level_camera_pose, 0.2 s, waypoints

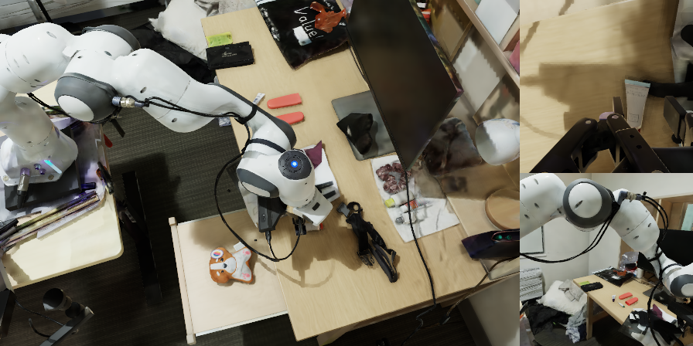R 97 1129 423, 9 100 1, -8 0 100, 43. Camera 1202, -1 89 45, 100 1 0
R524782356509600501492500600043

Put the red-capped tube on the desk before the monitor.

R531784356509600498494502600044
